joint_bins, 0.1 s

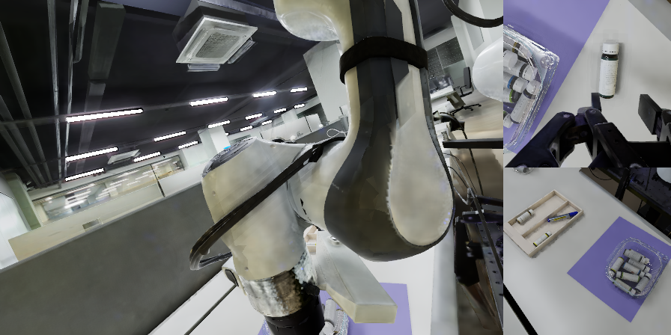R joints 37 10 5 -147 -20 158 21, 342 294 103, 10 -9 -99, -61 78 -13, 39. Camera 138 466 434, 71 -70 -6, -67 -64 -38

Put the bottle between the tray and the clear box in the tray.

128 128 128 128 129 128 127 121
